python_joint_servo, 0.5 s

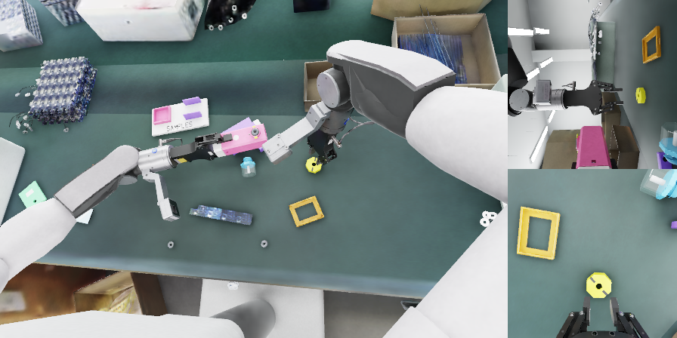R joints 97 43 -129 -82 23 -3 58, 425 -213 62, -9 15 -98, 87 50 0, 24. L joints -33 35 63 -68 65 -42 35, 430 -14 129, 22 -98 1, 1 -1 -100, 40. Camera 152 -204 737, 33 19 -92, 6 -98 -18
right.servo_j([1.690, 0.742, -2.243, -1.426, 0.410, -0.046, 1.009])
right.gripper.move(0.024)
left.servo_j([-0.575, 0.611, 1.094, -1.184, 1.134, -0.735, 0.614])
left.gripper.move(0.040)

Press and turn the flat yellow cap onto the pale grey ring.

right.servo_j([1.664, 0.729, -2.245, -1.412, 0.406, -0.046, 0.988])
right.gripper.move(0.054)
left.gripper.move(0.028)
